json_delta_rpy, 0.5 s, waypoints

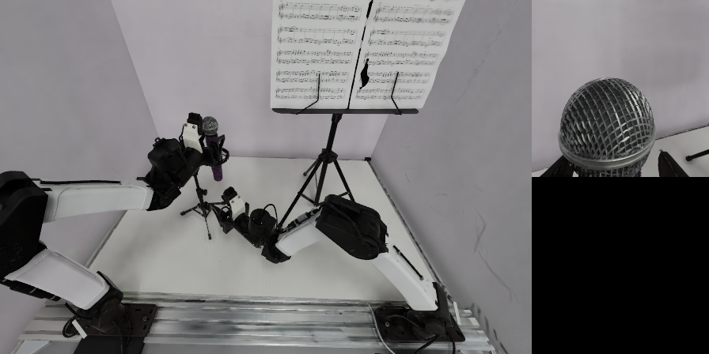R 299 162 152, 64 76 12, -76 64 -1, 43. L 411 179 335, 93 -34 13, -35 -94 -1, 65. Camera -169 14 676, 76 -1 -66, 1 -100 2

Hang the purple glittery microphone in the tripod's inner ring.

{"right": {"position": {"x": 0.0, "y": -0.1, "z": 0.2}, "grip": 0.47}, "left": {"position": {"x": -53.5, "y": 20.2, "z": 7.0}, "rotation": {"roll": -0.6, "pitch": -0.7, "yaw": 0.2}}}
